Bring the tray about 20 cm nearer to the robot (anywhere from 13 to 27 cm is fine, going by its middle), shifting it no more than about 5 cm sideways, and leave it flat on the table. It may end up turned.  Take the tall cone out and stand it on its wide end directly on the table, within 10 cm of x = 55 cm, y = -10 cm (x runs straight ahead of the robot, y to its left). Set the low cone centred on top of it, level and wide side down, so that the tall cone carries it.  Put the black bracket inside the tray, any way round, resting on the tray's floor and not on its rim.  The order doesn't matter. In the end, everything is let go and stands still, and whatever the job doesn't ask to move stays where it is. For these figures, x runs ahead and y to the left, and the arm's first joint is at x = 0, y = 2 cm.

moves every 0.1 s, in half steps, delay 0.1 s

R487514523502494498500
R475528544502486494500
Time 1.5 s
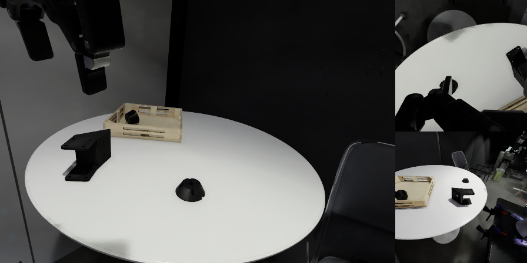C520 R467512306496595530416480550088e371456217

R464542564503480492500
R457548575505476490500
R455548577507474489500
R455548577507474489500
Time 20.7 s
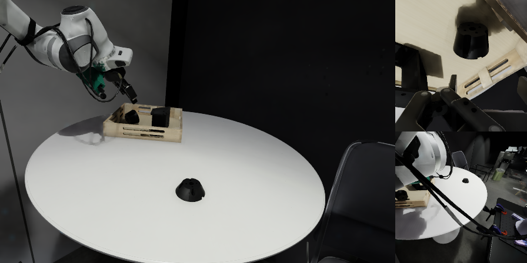C520 R439552458524578558428474564076e384468319

hold
hold
hold
hold
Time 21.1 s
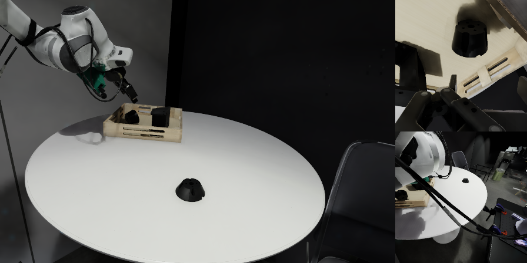C520 R439552458524578558428475564076e385469319

hold
R502528502504500506500
R503556508509498511500
R505554508509498511500
R508560505507496510500
R506552506506496506500
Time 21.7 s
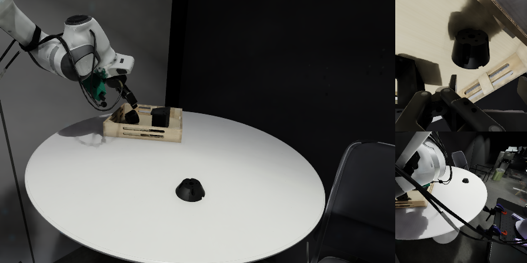C520 R440559458521578559430470564076e388470321

R501546508506496504500
R497536510506496504500
R497530508506496502500
R499526508504496502500
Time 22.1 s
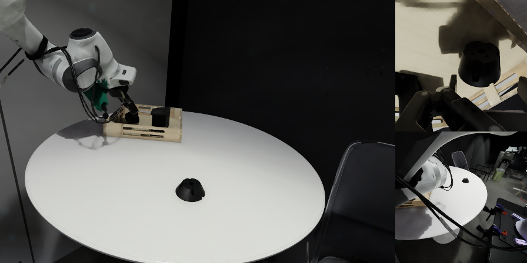C520 R440566459520577561430467564076e391473323

R500522506
R500520506
R500516506
R500516506
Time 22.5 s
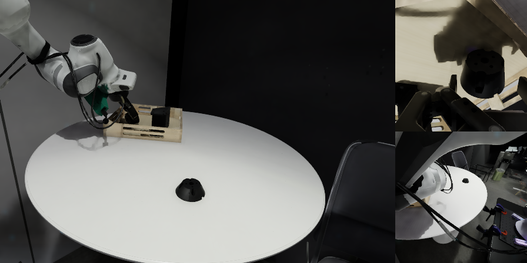C520 R440570459519577561431467564076e392475325

R500516504
R500516504
R500510504
R500506504
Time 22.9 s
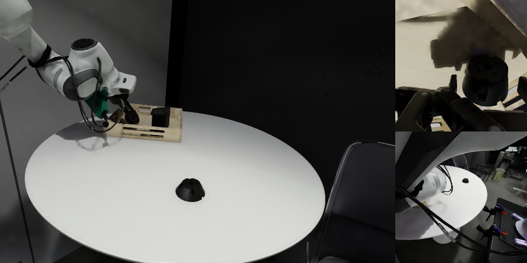C520 R440572459519577561430467564076e392476325

R500500504
hold
hold
hold
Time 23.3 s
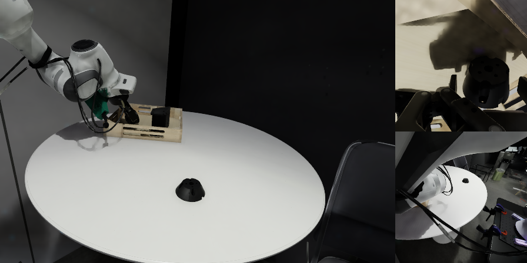C520 R440572459519577561430467564076e392476326

R500500502502496498460
R500500500502496498460
R500500500502498498460
R498500500500498500460
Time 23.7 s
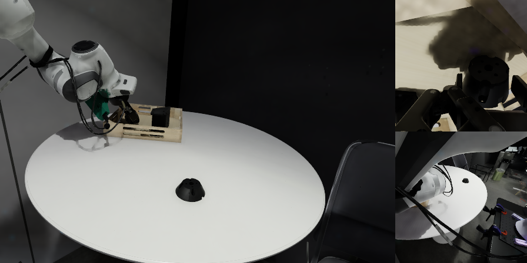C520 R440572460518576562429466562056e393476326

R500500500500500500460
R500500498500500500460
R500500498500500500460
hold
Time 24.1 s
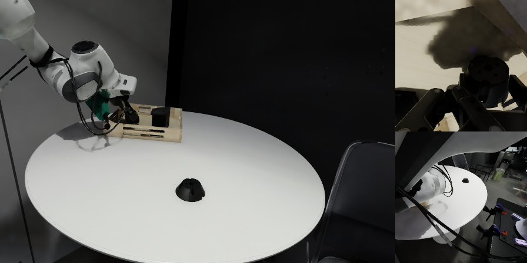C520 R440572460518576563429466562056e393476326

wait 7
R501474490490494499490
R505446482482488497490
R506420474474484498490
R506398468468482498490
R507396455462480499490
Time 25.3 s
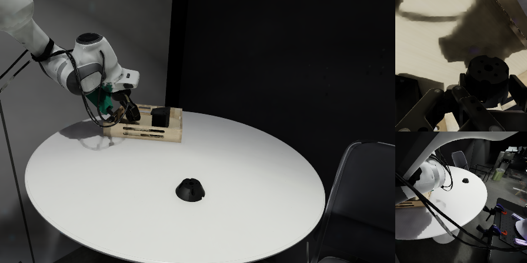C520 R441565458515581557424473559056e393472323

R510404443458478497490
R517426431456476495490
R523444424453476493490
R527466418451474493490
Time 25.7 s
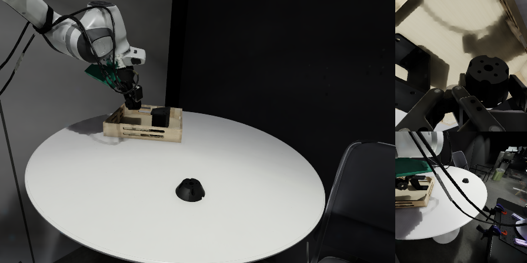C520 R443553451510591541416485552056e394466318

R531478416449474491490
R536492413449472491490
R540498411451472489490
R542504411451474489490
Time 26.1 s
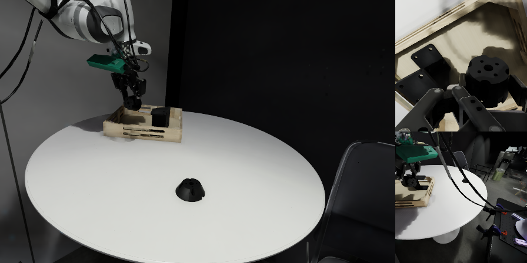C520 R446552439507598520408498540056e397464316

R544506411451474489490
R546506413449474489490
R549508417449474487490
R551510418451474487490
